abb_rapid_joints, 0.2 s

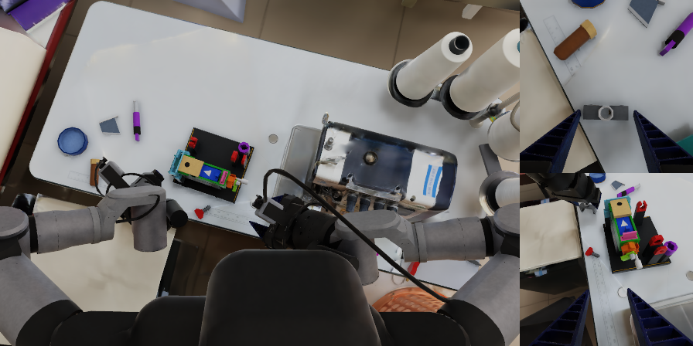R joints -51 -60 88 -134 -8 38 -39, 241 4 140, 30 68 -67, 90 -44 -5, 50. L joints -47 60 -85 -111 20 78 -43, 318 315 31, 38 38 -84, 72 -70 1, 71. Camera 145 -1 1159, 18 0 -98, 0 -100 0
T_ROB_R: MoveAbsJ [-51.0,-59.9,87.7,-134.1,-8.2,37.9,-38.5], vmax, fine, tool0;
T_ROB_R: g_MoveTo 50.2;
T_ROB_L: MoveAbsJ [-46.5,59.6,-85.0,-111.5,20.4,78.4,-42.9], vmax, fine, tool0;
T_ROB_L: g_MoveTo 71.3;

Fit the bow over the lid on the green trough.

T_ROB_R: g_MoveTo 51.4;
T_ROB_L: MoveAbsJ [-46.4,59.1,-85.2,-110.0,20.2,77.5,-42.7], vmax, fine, tool0;
T_ROB_L: g_MoveTo 72.4;
